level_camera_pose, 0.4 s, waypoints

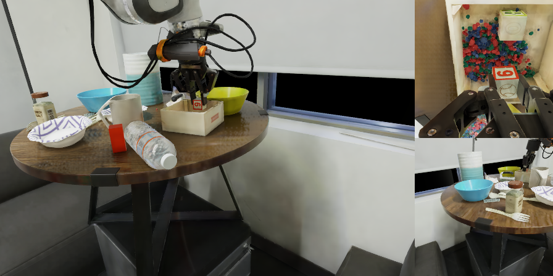R -32 167 712, 9 98 19, -90 0 43, 29. Camera 238, -2 37 93, 100 5 0
R492542428509598519410500543029

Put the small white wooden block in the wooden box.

R492547428509598519409500542000
